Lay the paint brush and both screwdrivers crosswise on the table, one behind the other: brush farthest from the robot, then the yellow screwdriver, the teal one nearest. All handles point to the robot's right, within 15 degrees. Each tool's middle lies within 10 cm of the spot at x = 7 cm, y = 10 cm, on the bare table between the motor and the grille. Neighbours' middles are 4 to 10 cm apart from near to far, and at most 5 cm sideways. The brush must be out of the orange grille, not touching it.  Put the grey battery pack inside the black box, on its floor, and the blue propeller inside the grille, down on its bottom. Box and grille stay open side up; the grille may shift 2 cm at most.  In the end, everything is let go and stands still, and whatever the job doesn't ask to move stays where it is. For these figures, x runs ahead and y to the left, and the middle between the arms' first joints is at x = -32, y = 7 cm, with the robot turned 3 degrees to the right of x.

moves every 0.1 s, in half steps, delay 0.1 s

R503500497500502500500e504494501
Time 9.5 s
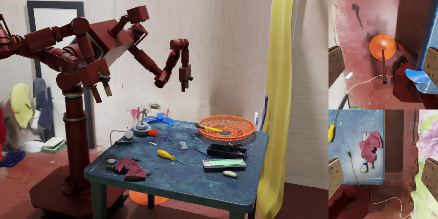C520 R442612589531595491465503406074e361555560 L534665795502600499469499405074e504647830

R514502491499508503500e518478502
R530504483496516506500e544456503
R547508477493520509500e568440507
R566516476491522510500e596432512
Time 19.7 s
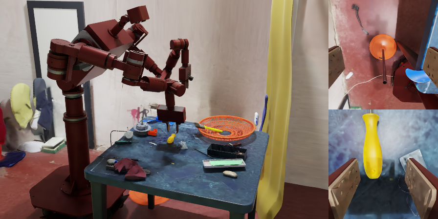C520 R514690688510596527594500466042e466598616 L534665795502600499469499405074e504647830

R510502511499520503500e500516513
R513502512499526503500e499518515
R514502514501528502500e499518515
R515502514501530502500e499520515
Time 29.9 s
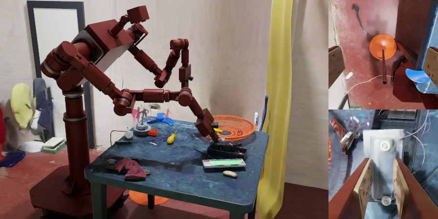C520 R567688656555583500477516404018e456630650 L534665795502600499469499405074e504647830

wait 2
R499508503
R499514504
R499518504
R499522504e500504477
R499524503e503502471
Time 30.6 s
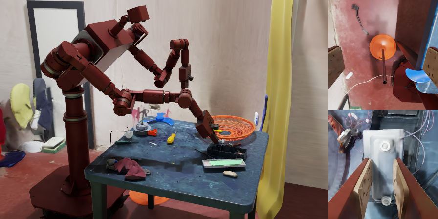C520 R566693657555584501476516404018e456630649 L534665795502600499469499405074e504647830

R499524496
R499526498
R500526500
R502518499
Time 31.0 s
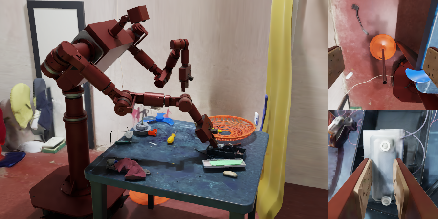C520 R566698657555584501477516404018e456630646 L534665795502600499469499405074e504647830

R502512499e505494483
R500506500500498500514e503498484
R501500497500498500508
hold
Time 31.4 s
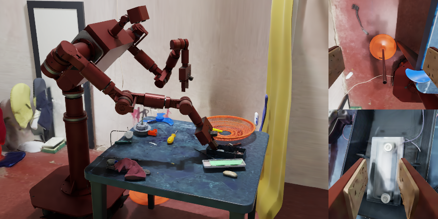C520 R566700657555584501477516404027e456630645 L534665795502600499469499405074e504647830

hold
hold
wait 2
R498484501
R496466501
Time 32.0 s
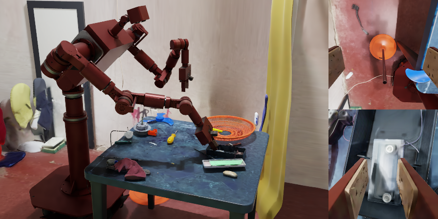C520 R567698657555583501477516404026e456631644 L534665795502600499469499405074e504647830

R486448497
R476436492
R460432483500500500509e477532459
R446428473500500500509e474534446
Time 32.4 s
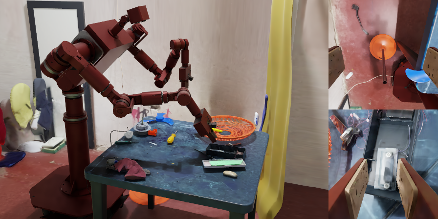C520 R562684655556583501477517404032e453635641 L534665795502600499469499405074e504647830

R444428467498500501510
R444426469498500501508
R445426471500500500509
R445426471500500500508
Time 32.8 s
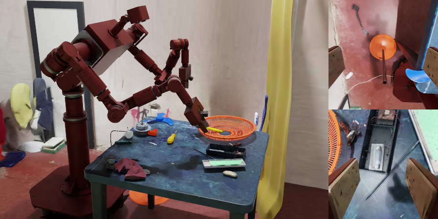C520 R550667648556583501477516404048e449640633 L534665795502600499469499405074e504647830

R468458482
R494492494
hold
hold
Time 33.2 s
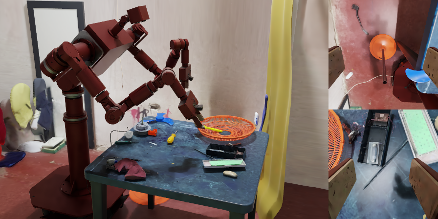C520 R546662646555583501477516404050e448640630 L534665795502600499469499405074e504647829

L502502489e502498495
L512508457496496501500e511494483
L524516419494492502500e519488465
L529524385494488502500e527482450
L533530361494484502500e530474436
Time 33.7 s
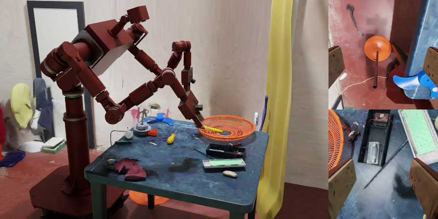C520 R546662646555583501477516404050e448640630 L539669779500600496476496403074e508644823

L534534346494482502500e533468426
L536536340495478498500e533460420
L538538344495474493500e530456419
L542538355497472491500e525452417
